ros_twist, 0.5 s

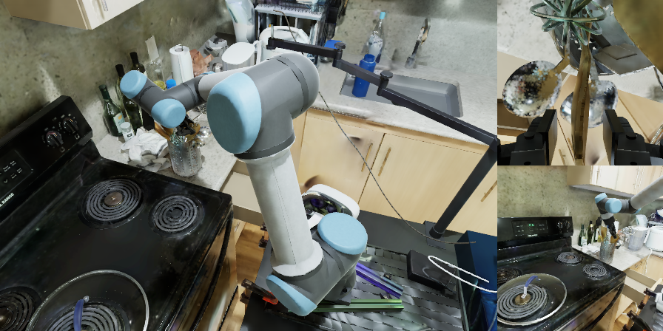R 321 538 405, 50 -25 -83, 81 47 35, 30. Camera -482 92 1109, 68 20 -71, 28 -96 0

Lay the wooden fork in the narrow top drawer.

twist: {linear: {x: 0.000, y: 0.000, z: 0.000}, angular: {x: 0.00, y: 0.00, z: 0.00}}
gripper: {position: 0.000}
